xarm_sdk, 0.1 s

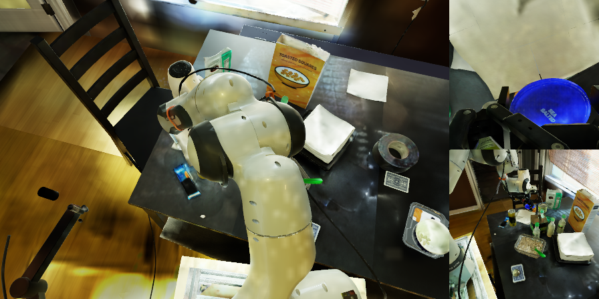R 628 332 62, 14 1 -99, -12 99 0, 88. Camera 8 126 1035, 46 6 -89, 12 -99 0
arm.set_servo_cartesian([628.3, 332.1, 62.0, -179.9, 8.1, -173.2])
arm.set_gripper_position(850)

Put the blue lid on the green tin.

arm.set_servo_cartesian([629.2, 332.7, 61.3, -179.9, 8.1, -173.2])
arm.set_gripper_position(732)
